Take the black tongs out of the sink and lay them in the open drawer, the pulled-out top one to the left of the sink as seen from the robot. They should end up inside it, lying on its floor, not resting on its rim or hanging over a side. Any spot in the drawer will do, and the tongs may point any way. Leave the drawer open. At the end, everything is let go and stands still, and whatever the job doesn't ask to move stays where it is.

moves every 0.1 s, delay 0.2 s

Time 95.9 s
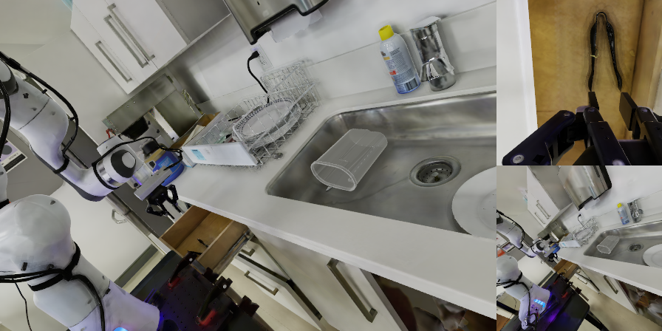C522 R354606474500600500424500435029e360452401

hold
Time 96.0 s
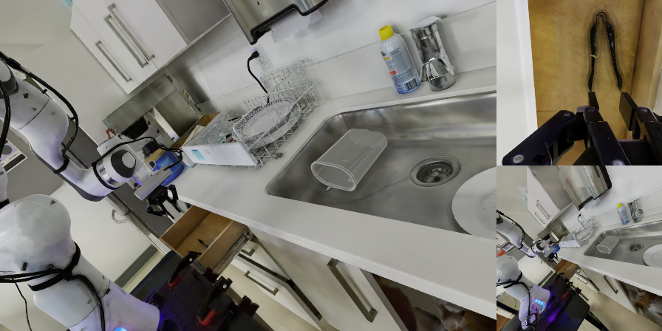C522 R354606474500600500424500435029e360452401

done
